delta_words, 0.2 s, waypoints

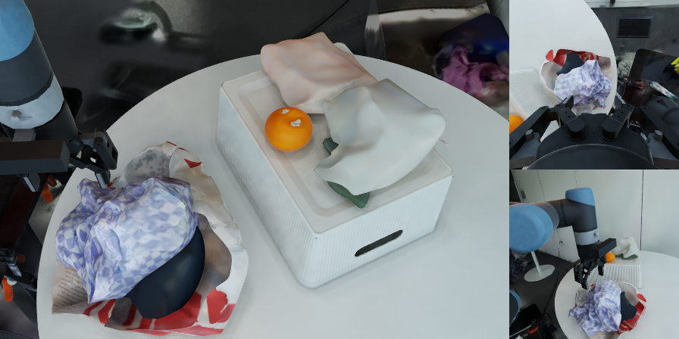R -249 622 421, 1 100 0, -100 1 -5, 85. Camera 888, 0 82 58, 100 0 0

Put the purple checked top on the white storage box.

R right 18 down 51 near 35 cw 20
